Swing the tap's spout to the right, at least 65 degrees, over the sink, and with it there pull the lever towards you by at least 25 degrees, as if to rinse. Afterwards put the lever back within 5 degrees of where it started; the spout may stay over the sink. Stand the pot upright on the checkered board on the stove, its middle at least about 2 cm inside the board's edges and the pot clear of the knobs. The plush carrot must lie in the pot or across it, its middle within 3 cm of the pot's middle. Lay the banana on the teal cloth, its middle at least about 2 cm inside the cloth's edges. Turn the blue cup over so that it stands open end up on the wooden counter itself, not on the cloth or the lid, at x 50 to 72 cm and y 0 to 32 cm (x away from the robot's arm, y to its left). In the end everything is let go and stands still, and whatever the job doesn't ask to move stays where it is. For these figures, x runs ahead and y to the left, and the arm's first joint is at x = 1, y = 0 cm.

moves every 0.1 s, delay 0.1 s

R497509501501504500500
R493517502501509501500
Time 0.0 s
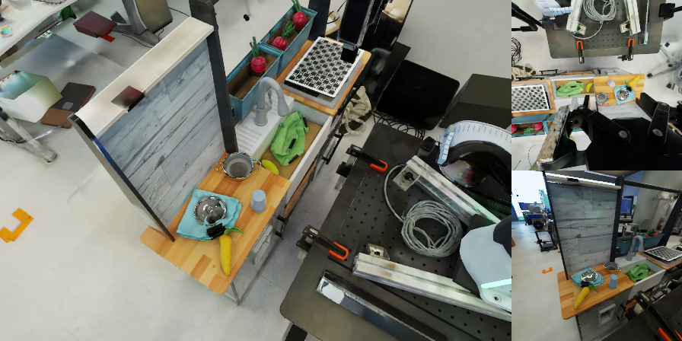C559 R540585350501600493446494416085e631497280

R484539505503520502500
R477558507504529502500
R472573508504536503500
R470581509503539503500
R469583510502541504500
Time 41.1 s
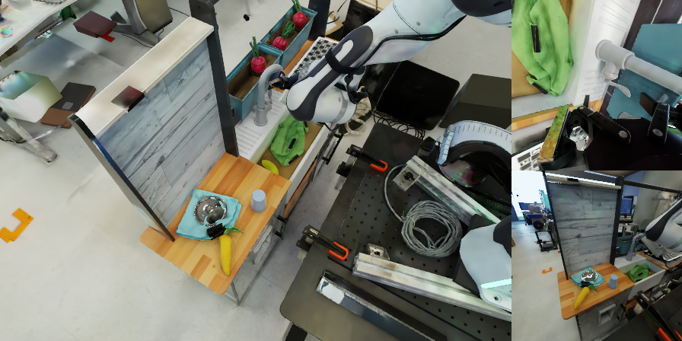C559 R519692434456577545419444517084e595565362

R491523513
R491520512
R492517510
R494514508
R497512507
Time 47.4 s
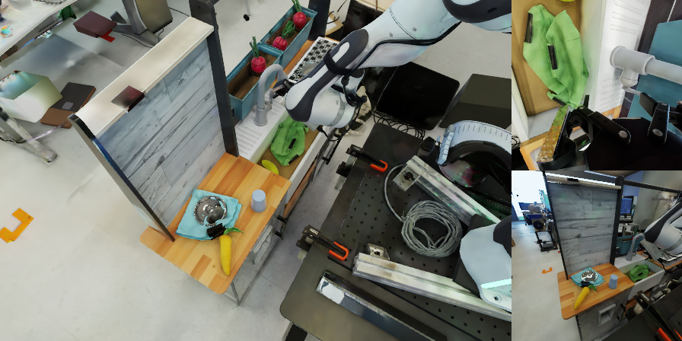C559 R523701430460583539422446533085e594567362

R500499505500503499500
R499499504
R499498502
R499498501
R500498500
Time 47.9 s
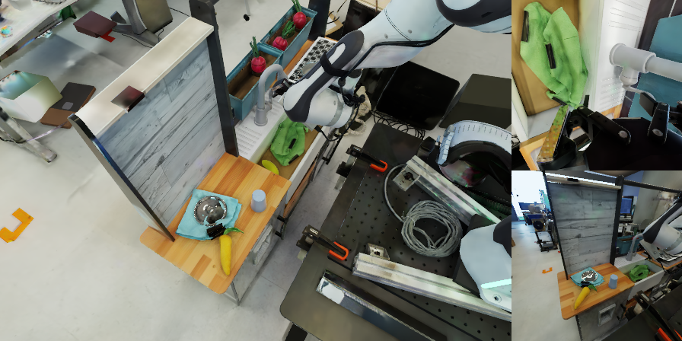C559 R522701431461583541423447535085e592567362

R502498500
R502499499
R502499499
R502500498
R501500498
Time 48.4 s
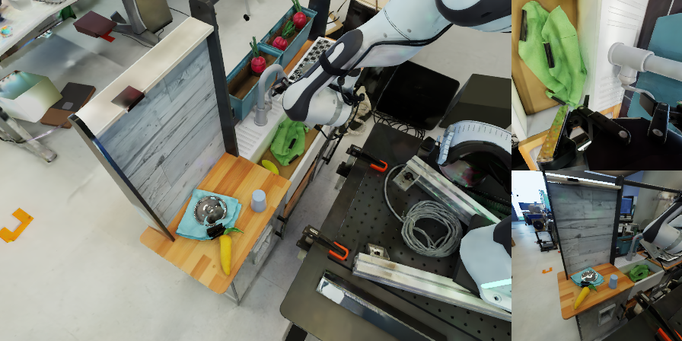C559 R522701431462583541423447535085e591567361

R501500498
R501500498
R502500498
R501500498
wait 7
R503499497
R507497495
R515492488
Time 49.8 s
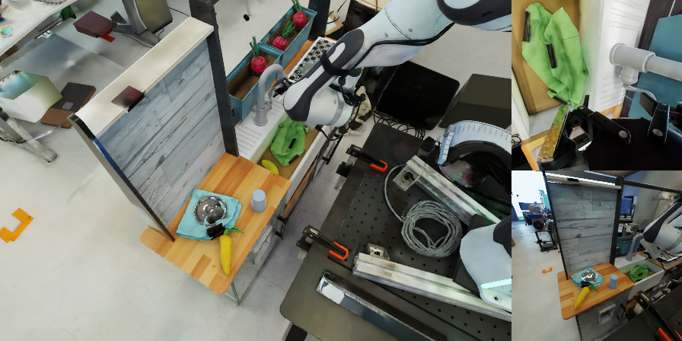C559 R523701431462583540423448536085e592566361

R522487483500499499500
R518475473498492492500
R511464464496485486500
R500458453494481481500
R492454446493480478500
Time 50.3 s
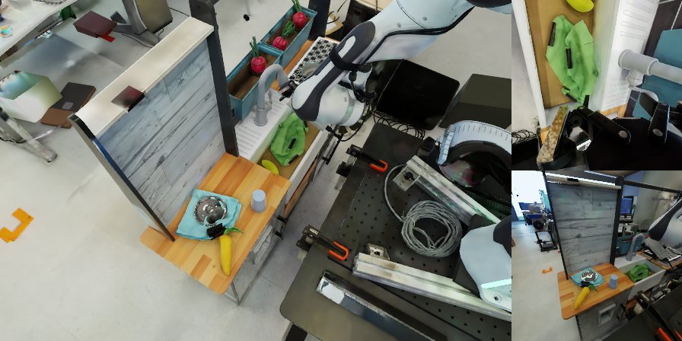C559 R529698425464586536419452534085e594559361

R481461434494482480500
R473471425496485484500
R468484418497488487500
R469496415497491489500
R469502417497492491500
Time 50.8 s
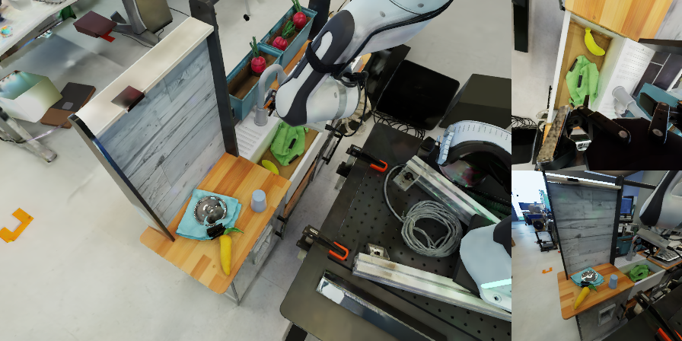C559 R519686398478596520405475517085e573537337

R467502419497492492500
R465501421497492492500
R464499422497492493500
R462498422497492493500
R461498421497492493500
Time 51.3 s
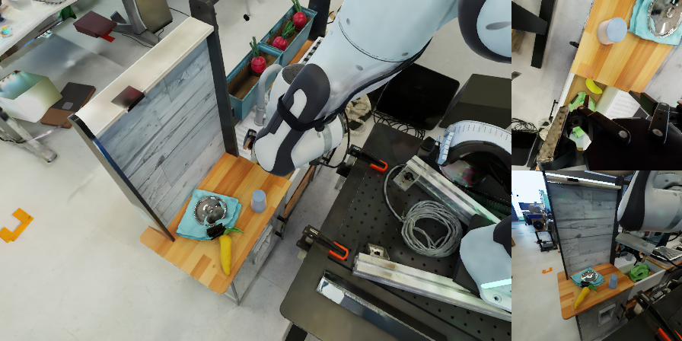C559 R506688365487598512401486509085e559533315

R460499422497492493500
R458500422497492494500
R456500423497492494500
R455501425497491494500
R455503429497491494500
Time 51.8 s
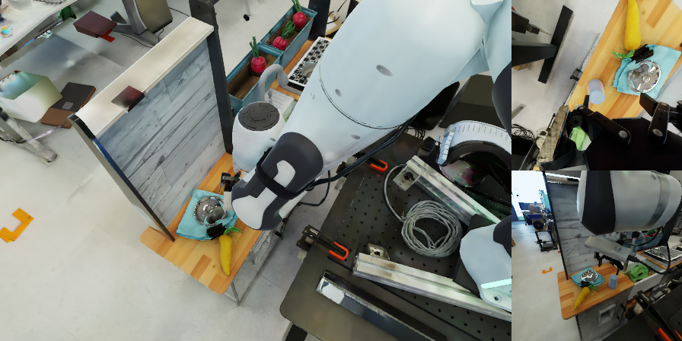C559 R492687332494600504400494500085e553532295

R455505432498491495500
R462508449499493496500
R468510465500494497500
R478511485502495497500
R484511499503496498500
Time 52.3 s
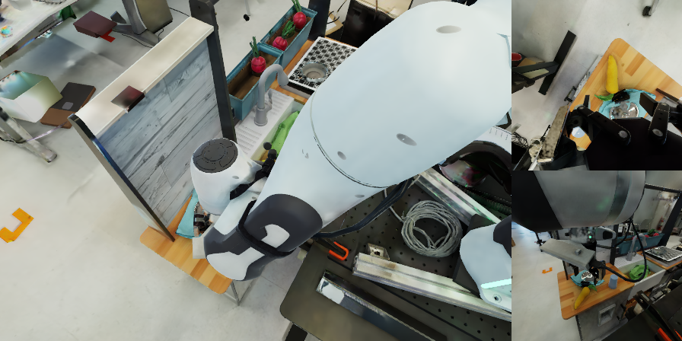C559 R481686308499600497400499493084e552533283

R487510505503497499500
R489509506503498499500
R489508504503498499500
R489508503503497500500
R490507502502498500500
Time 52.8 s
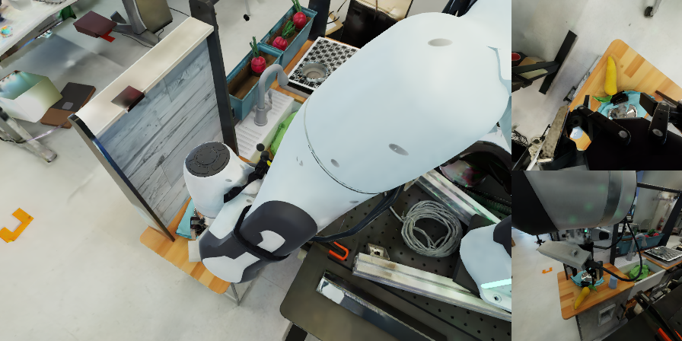C559 R480687308500600498400500492084e551535283

R493506501
R496504501
hold
hold
R501497500
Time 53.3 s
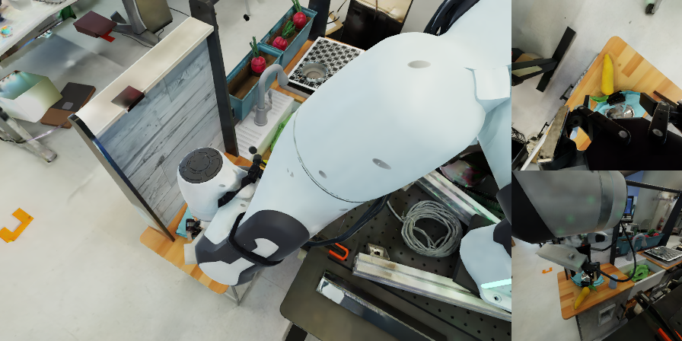C559 R477689308500600500400500490084e549538282

R502497500
R502497499
R502497499
R502497499
R502497499
R502497499
R502497499
R502498499
R502498499
R502499499
R502499499
hold
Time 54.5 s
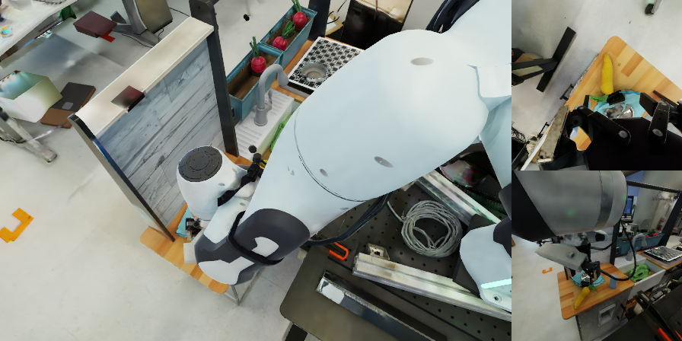C559 R477689308500600500400500491084e550538282

hold
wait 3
R500505499
R500508499
R499518499500500500485
R498527500500500500485
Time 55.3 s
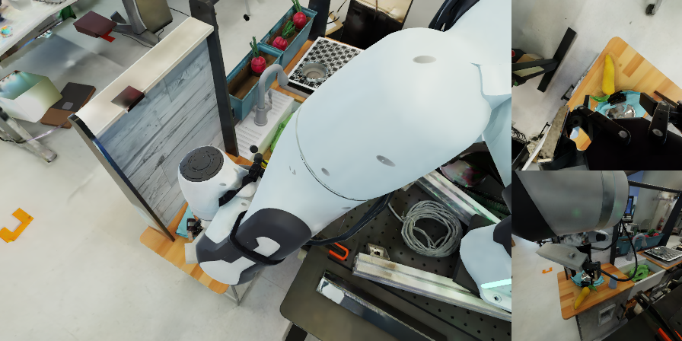C559 R478689308501600500400501491083e550538282

R497536501501500501476
R494543502501500501486
R491548503501500502484
R489551504500500503491
R487552504500501503500
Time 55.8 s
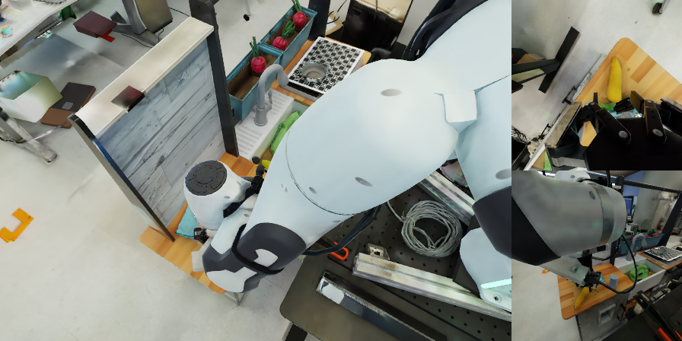C559 R481698307503600500401503489055e547543282

R487553505500501503500
R487547505500501503500
R487541504500501503500
R487533503499501503500
R487527502499501503500
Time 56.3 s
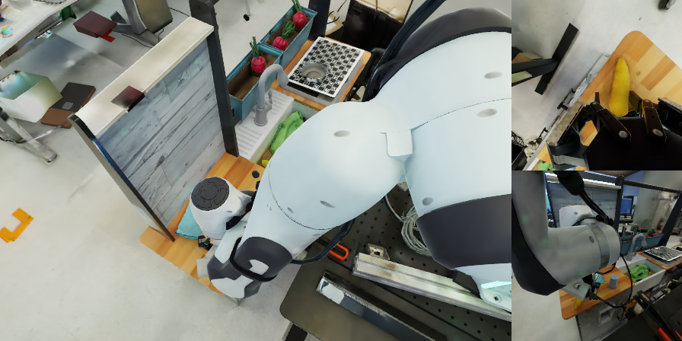C559 R481711307503600501401503489053e543553284

R488519503499501504500
R488513503499501504500
R490510503499501503500
R491508502499501503500
R492507502499501503500
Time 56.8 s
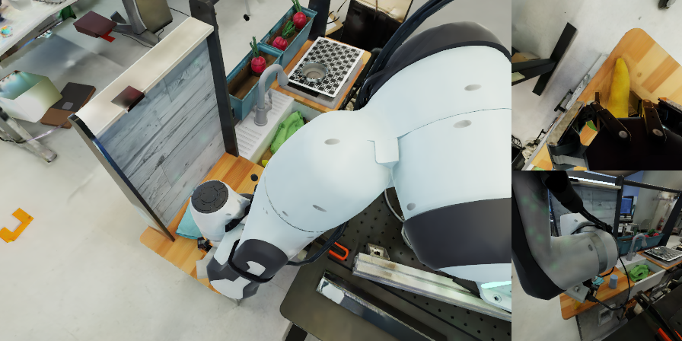C559 R479713307503600501401503489053e542556284

R493507502
R493507502499501502460
R493507502499501502460
R493507502499501502460
R494507502499501502460
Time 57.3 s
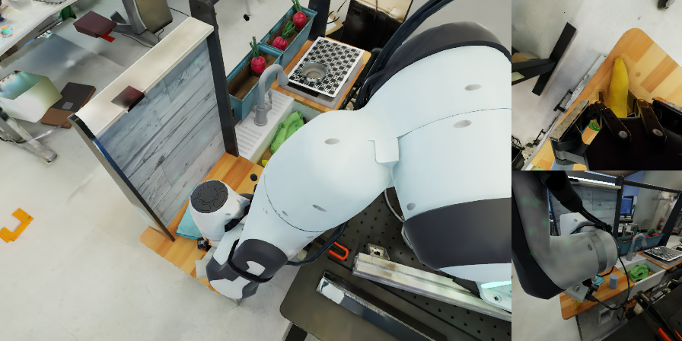C559 R479713307502600501401502489037e542557284

R494507502499501502468
R495507502499501502477
R495507502500500502478
R496507502500499502478
R498505501
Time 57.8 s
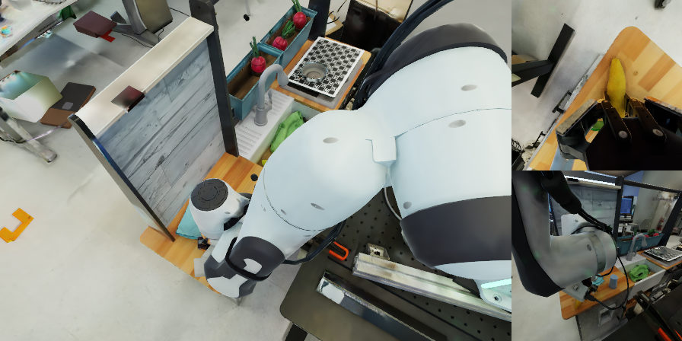C559 R478714308501600500400501491022e542557285

R499504500
R500504500
R500504500
R500497500
R500491500
R501475500
R502459500
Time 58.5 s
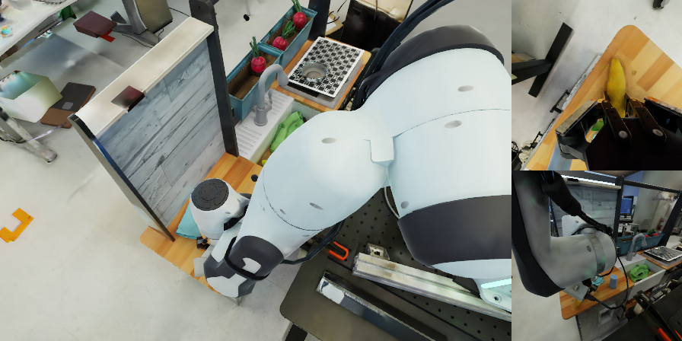C559 R477714308500600500400500490022e542557285

R503445499
R507435499
R513440498500500497490
R517450497500500496490
R519465497501499496490
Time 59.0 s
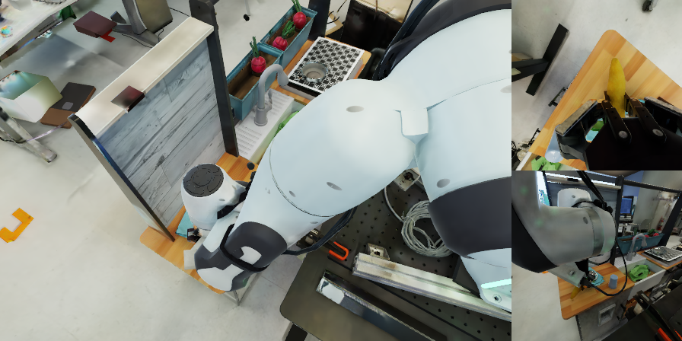C559 R473701309496600499400496491022e544549285

R520478498501499496490
R519486498501499496490
R518489499501499496490
R516489499501499496490
R514488499501499496490
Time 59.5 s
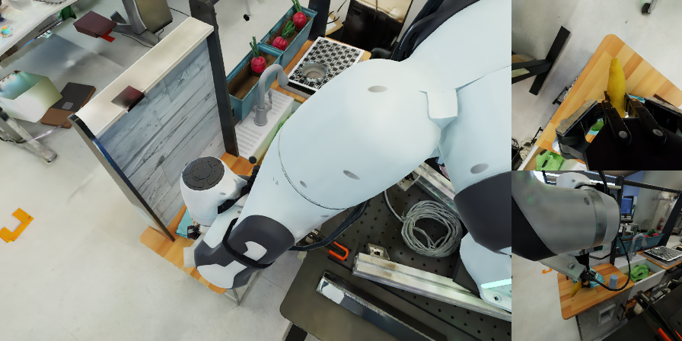C559 R474697308497600499400497491022e546544284

R511488499501499497490
R508490499
R505493499
R503498500
hold
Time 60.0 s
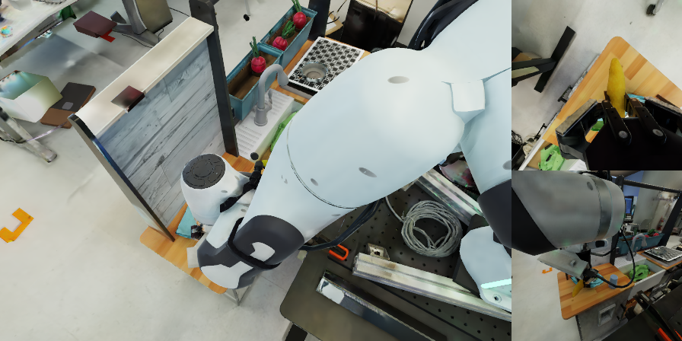C559 R477693308500600500401500489022e548541283

R499503501
R498503501
R497503501
R497503501
R497503501
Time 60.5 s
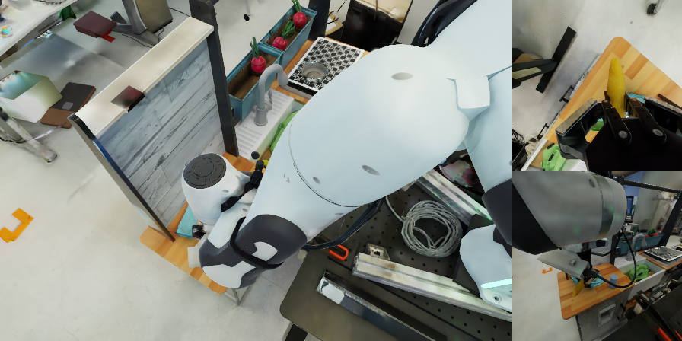C559 R478693308500600500400500490022e548540283

R497503501
R497503501
R497503501
R497503501
R497503501
R497502500
R498501500
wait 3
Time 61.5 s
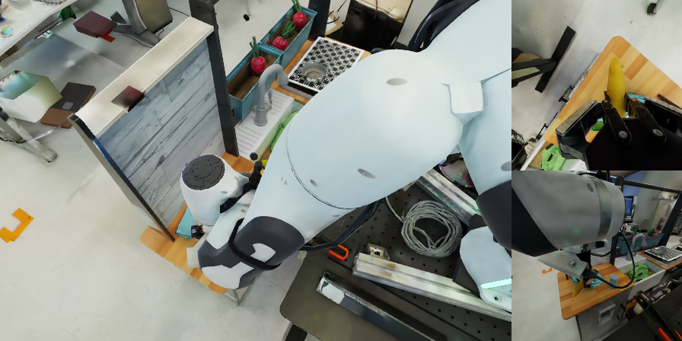C559 R477694308500600500400500490022e548541283

hold
R504495509500502500490
R508491518500503500490
R518480538500506501490
R528469555500509501490
R536460567500510502490
R541453571499511502490
R544454570498510503490
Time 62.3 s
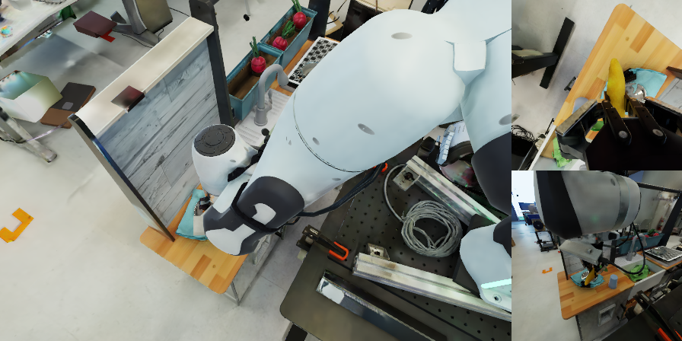C559 R483689326500600503400500500022e550537289

R546457568498510503490
R547465566498510503490
R546471566498510503490
R545476566497511503490
R543480567497511503490
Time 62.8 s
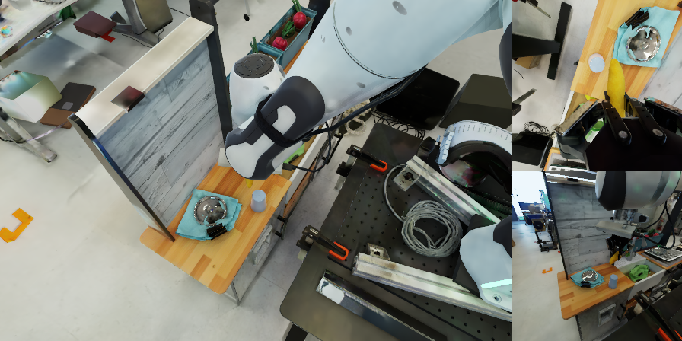C559 R496678354498600504401498514022e557528300

R542482568497511503490
R541483568497511503490
R537485569497511504490
R534487570497511504490
R533491571497511504490
